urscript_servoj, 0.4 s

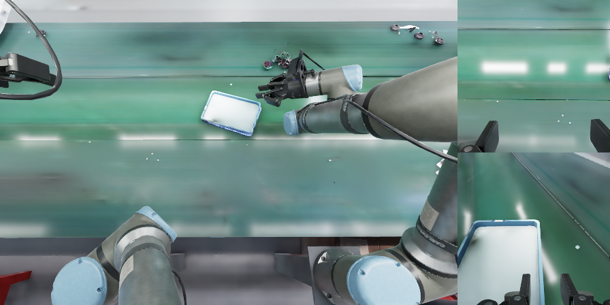R joints -77 -127 -114 10 137 -41, 609 -113 92, 27 82 -51, 95 -31 0, 32. L joints -45 -55 -109 -86 73 40, 370 387 417, 46 0 -89, 3 -100 1, 88. Camera 75 8 749, 40 0 -92, 0 -100 0
servoj([-1.3406, -2.2085, -1.9898, 0.1722, 2.3931, -0.7237]) # right
rq_move(161) # right
servoj([-0.7887, -0.9536, -1.9085, -1.5097, 1.2724, 0.6974]) # left
rq_move(0) # left

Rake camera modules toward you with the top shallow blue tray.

servoj([-1.3363, -2.2306, -1.9796, 0.1886, 2.3987, -0.7198]) # right
